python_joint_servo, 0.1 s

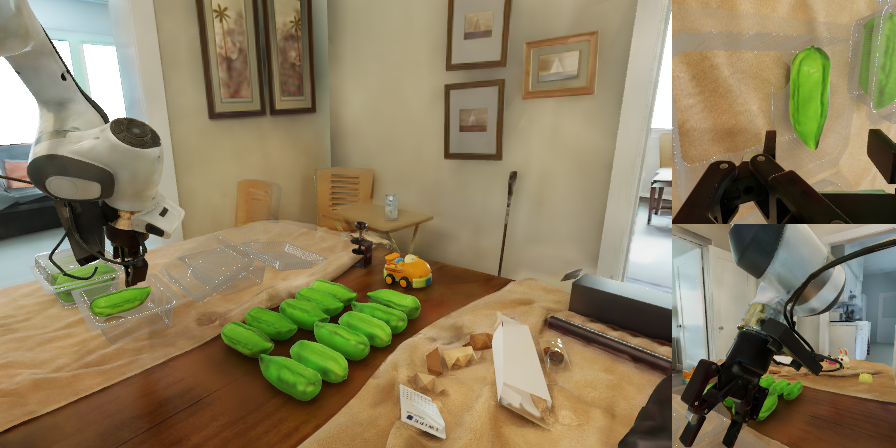R joints 22 14 22 -132 67 158 -20, 406 432 128, 0 59 -81, -2 81 59, 70. Camera 201 -448 435, 64 72 -27, 75 -66 -2
arm.servo_j([0.375, 0.253, 0.384, -2.310, 1.173, 2.761, -0.342])
arm.gripper.move(0.070)

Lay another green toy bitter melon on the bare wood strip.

arm.servo_j([0.380, 0.261, 0.388, -2.302, 1.153, 2.765, -0.302])
